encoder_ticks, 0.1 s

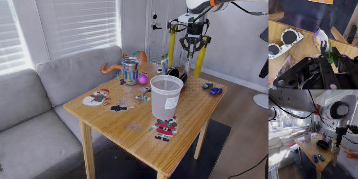R joints -14 18 -16 -87 4 104 -133, 575 -311 112, 0 0 -100, -97 -23 0, 18. Camera 328 593 433, 48 -71 -52, -83 -56 1
1886,2253,1861,1063,2098,3228,530,18

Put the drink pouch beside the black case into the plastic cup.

1887,2253,1862,1061,2098,3229,529,0
